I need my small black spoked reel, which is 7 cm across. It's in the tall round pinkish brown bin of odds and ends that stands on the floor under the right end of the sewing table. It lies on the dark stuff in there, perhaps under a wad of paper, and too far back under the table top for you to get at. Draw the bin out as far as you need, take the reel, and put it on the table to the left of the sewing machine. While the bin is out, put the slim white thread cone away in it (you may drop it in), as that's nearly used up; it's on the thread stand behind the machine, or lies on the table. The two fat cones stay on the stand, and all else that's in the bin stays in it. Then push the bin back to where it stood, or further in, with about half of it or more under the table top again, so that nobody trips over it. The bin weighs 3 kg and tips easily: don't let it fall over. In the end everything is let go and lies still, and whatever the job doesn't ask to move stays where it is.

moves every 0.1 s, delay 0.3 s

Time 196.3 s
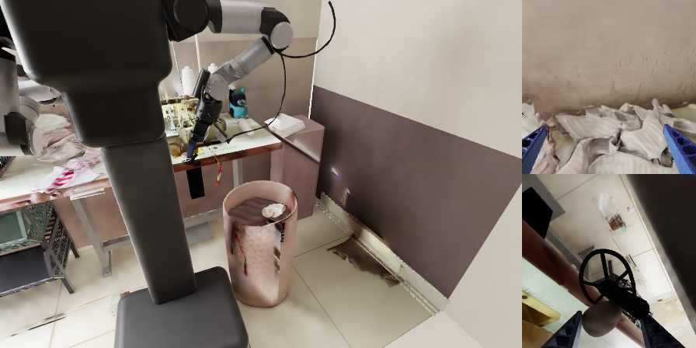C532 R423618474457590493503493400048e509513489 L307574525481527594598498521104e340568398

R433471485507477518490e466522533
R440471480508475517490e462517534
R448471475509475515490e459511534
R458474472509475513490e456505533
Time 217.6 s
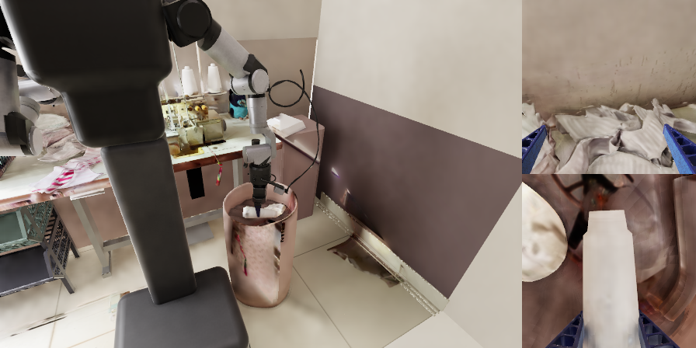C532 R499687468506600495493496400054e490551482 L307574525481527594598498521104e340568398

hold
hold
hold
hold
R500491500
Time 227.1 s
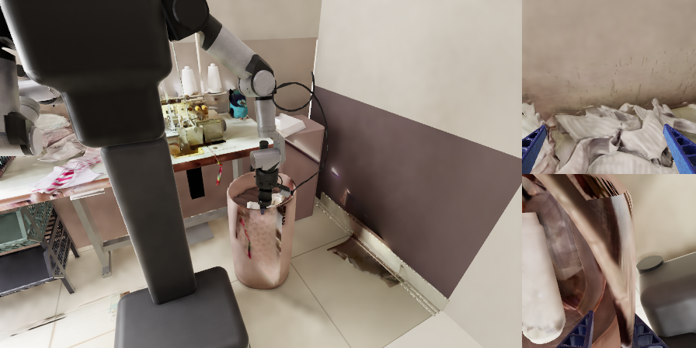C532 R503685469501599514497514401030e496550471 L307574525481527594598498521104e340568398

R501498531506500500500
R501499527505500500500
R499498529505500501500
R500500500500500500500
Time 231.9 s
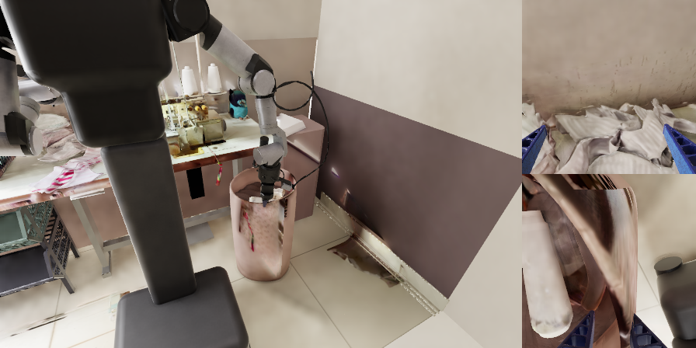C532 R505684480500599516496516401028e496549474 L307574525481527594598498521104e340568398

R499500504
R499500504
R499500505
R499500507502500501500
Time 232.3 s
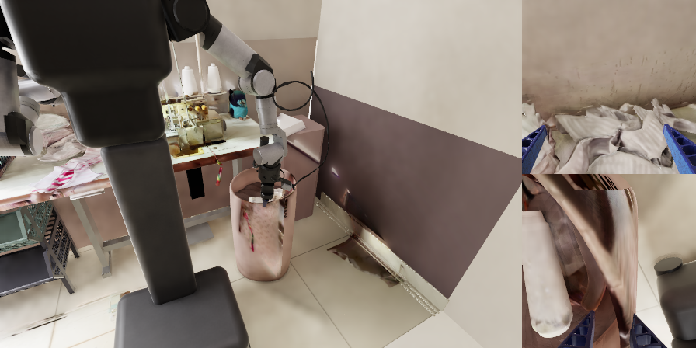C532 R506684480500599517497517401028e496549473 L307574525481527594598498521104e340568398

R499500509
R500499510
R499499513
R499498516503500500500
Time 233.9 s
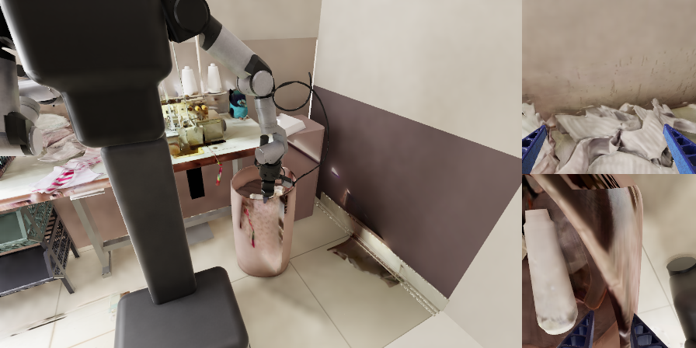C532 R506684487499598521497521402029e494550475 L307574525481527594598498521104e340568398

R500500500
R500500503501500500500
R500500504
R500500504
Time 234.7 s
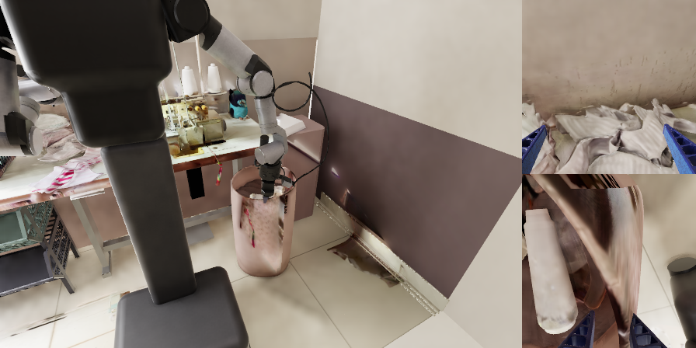C532 R506684486499598521497521402028e494550475 L307574525481527594598498521104e340568398

R499499513502500500500
R499498515503500500500
R499498521504501500500
R499497525505501501500
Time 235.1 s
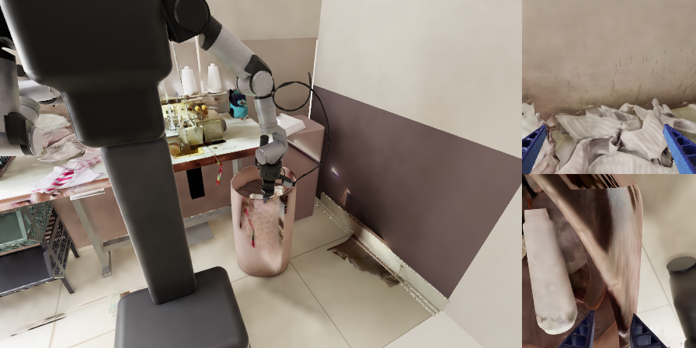C532 R506684487499598520497520402028e494550475 L307574525481527594598498521104e340568398

R499497525505501501500
R497497526505500501500
R496497525504501501500
R500500500500500500500
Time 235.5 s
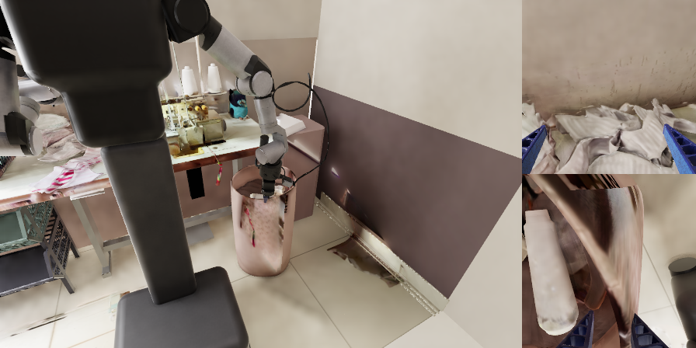C532 R507684489499598522497522402030e494550475 L307574525481527594598498521104e340568398

R500500500
R500500496
R500500497
R500500498
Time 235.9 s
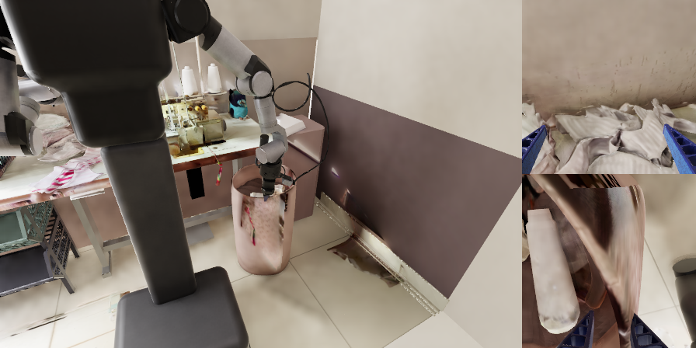C532 R507684490499598522497522402029e494550476 L307574525481527594598498521104e340568398

R500500501
R500500503
R500500504501501500500
R500500505
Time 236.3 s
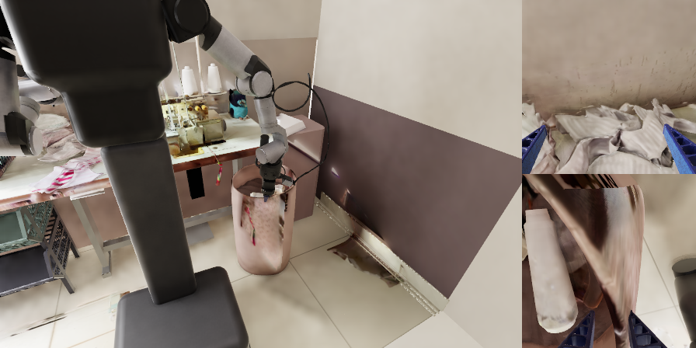C532 R507684489499598522497522403028e494550475 L307574525481527594598498521104e340568398

R500500505
R500500506
R500500508
R499499510502500500500
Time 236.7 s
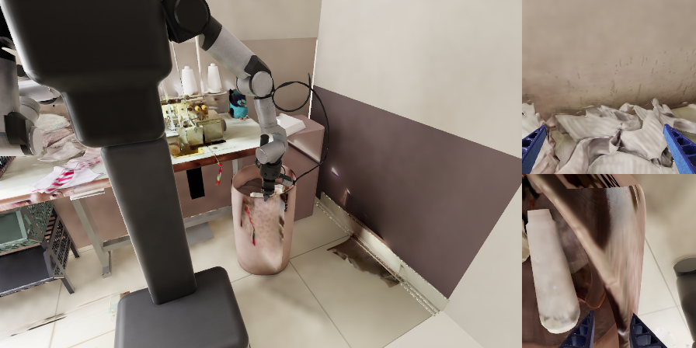C532 R507684490499597522496522403028e494550475 L307574525481527594598498521104e340568398

R499499512e501500498
R499498515
R499497519504501501500
R499497523504501501500
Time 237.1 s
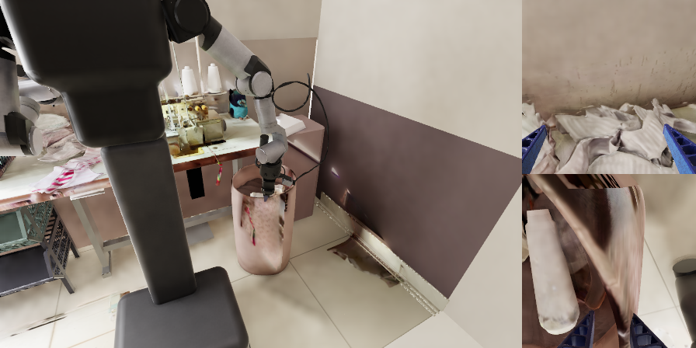C532 R507684490499598522497522402029e493550475 L307574525481527594598498521104e340568398

R498497524504501501500
R497497524504500501500
R496497522504501501500
R497497522504500501500
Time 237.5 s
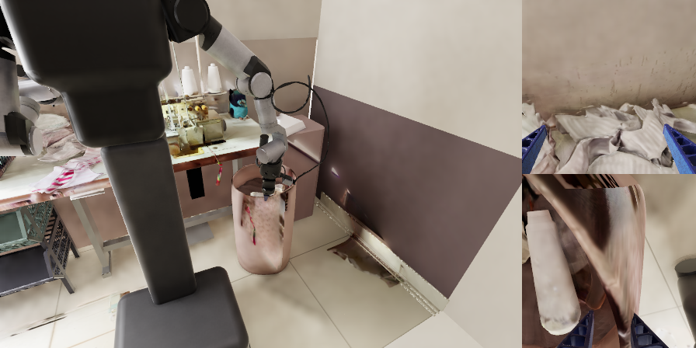C532 R507684492499597523496523403030e493551475 L307574525481527594598498521104e340568398

R497497521504501501500
R497497521504500501500
R497498520504501501500
R497498520504500501500
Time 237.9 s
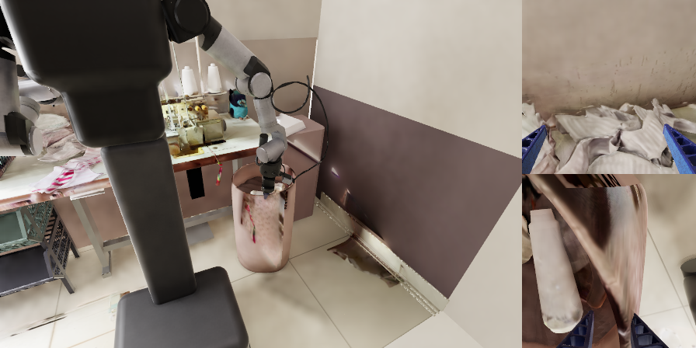C532 R507684495499597524496524403030e493551476 L307574525481527594598498521104e340568398

R500500500500500500500
hold
R500500497
R500500497
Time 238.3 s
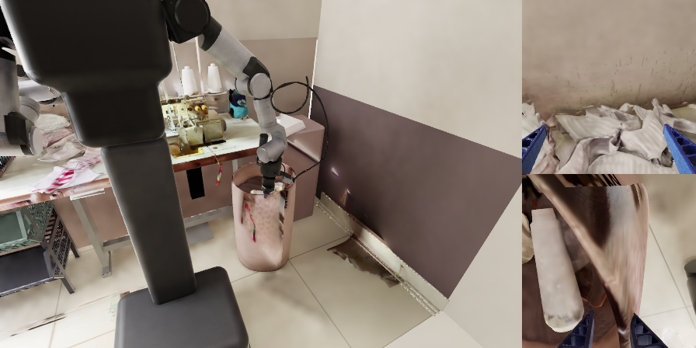C532 R507684496499597525496525403029e492551476 L307574525481527594598498521104e340568398

R500500500
R499500503
R499500504
R499500504
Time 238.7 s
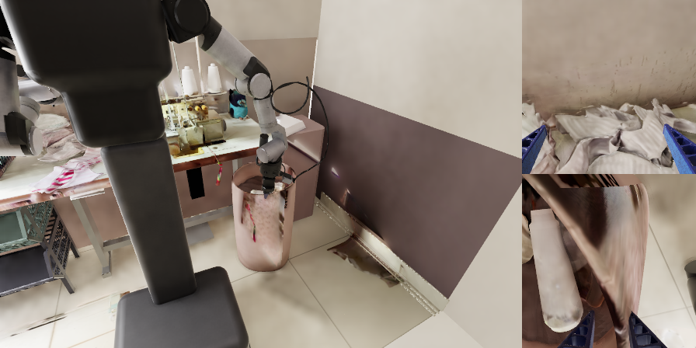C532 R507684495499597525495525403028e493551476 L307574525481527594598498521104e340568398

R499500506501500500500
R499499507
R499499508
R499499510502500501500
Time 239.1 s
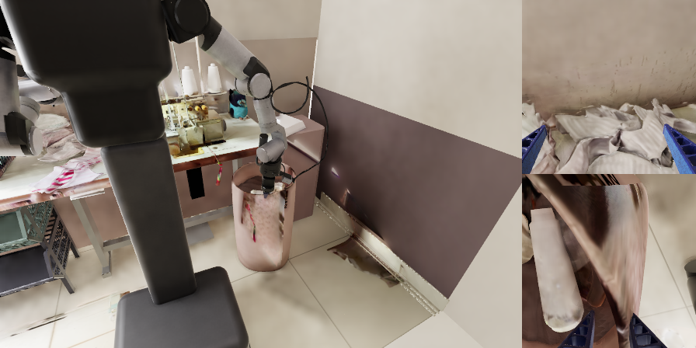C532 R507684496499597525496525403028e492551476 L307574525481527594598498521104e340568398

R498499513
R498498515
R498498515
R497497516503500501500
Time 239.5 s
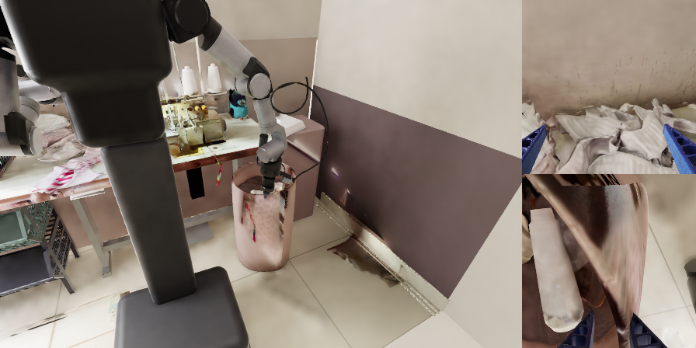C532 R507684496499597525496524403028e492551476 L307574525481527594598498521104e340568398

R497497518504500501500
R497497519504500501500
R497497519504500501500
R496498518503501501500
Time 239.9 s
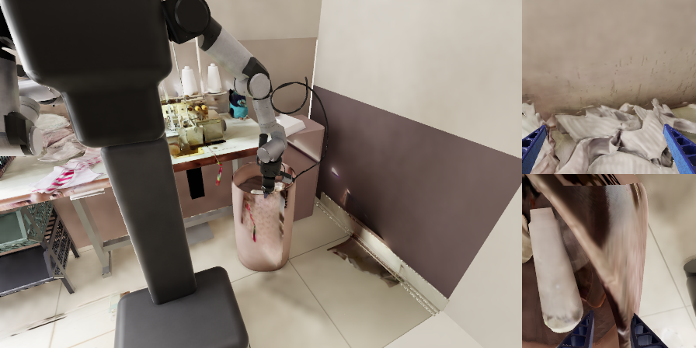C532 R507684496499597524496524403029e492552476 L307574525481527594598498521104e340568398

R496498518503501501500
R496498517503500501500
R500500500500500500500
R500500500
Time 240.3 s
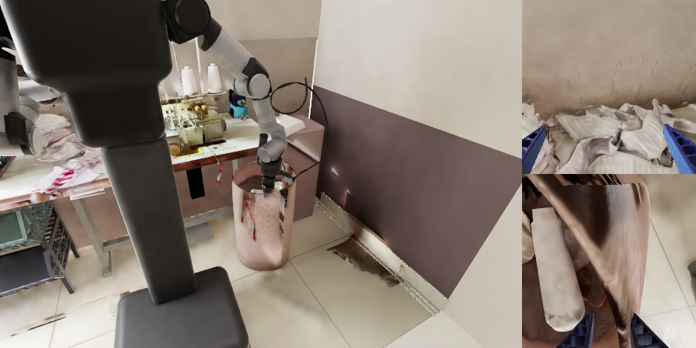C532 R507684498498597525496525403029e491552476 L307574525481527594598498521104e340568398

R500500502
R500500502
R500499504
R500499505501500500500
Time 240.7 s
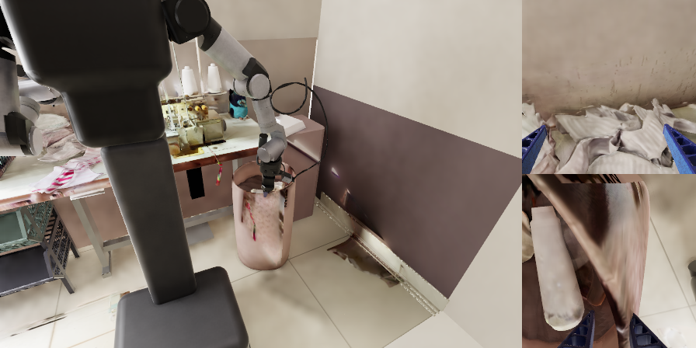C532 R506684498498597525496525403028e491552477 L307574525481527594598498521104e340568398

R500499506
R499499508
R499499509
R499499510502500500500
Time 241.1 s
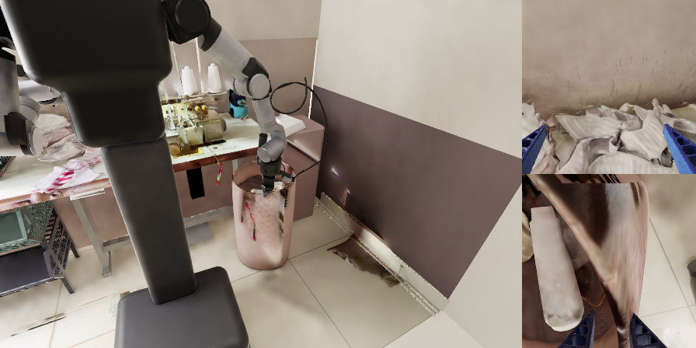C532 R506684498498597525496525403028e491552477 L307574525481527594598498521104e340568398

R499499512
R499499514503501500500
R498498515503500501500
R498498516503500501500
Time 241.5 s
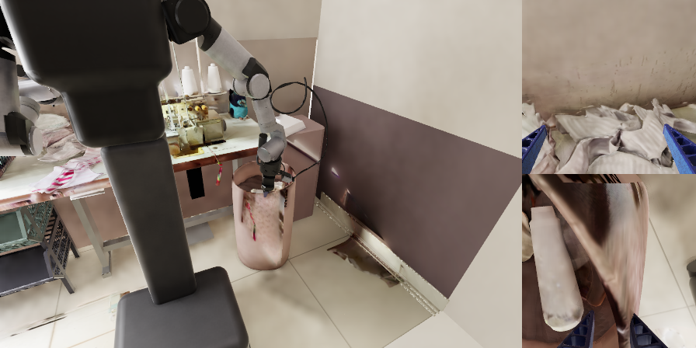C532 R506684498498597525496525403029e491552477 L307574525481527594598498521104e340568398

R498497517503500500500
R497497517503501500500
R497497518504501501500
R497497518504501501500
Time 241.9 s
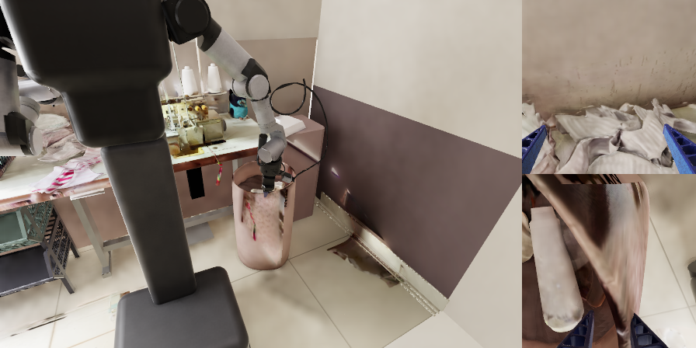C532 R507684498498597525497525403029e490553477 L307574525481527594598498521104e340568398

R498497518503500501500
R498497516
R498497517503500500500
R497497518503501500500
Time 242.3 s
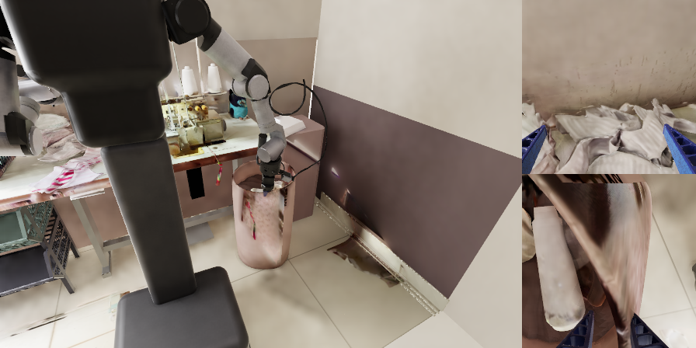C532 R506684500498597526496526404030e490553477 L307574525481527594598498521104e340568398

R497497518503501501500
R497497519504501501500
R500500500500500500500
R500500500500500500500
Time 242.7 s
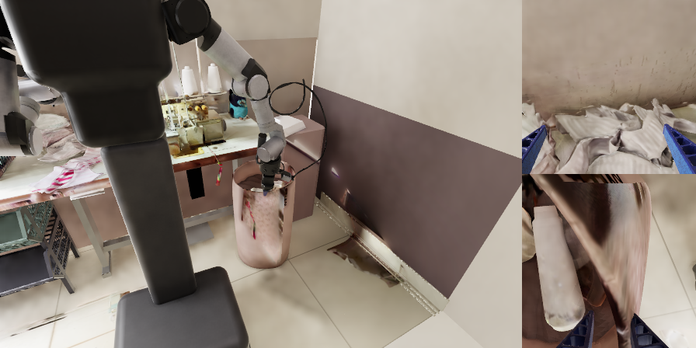C532 R506684501499597526497526403029e490553477 L307574525481527594598498521104e340568398

hold
R500500502
R500500503
R499500505
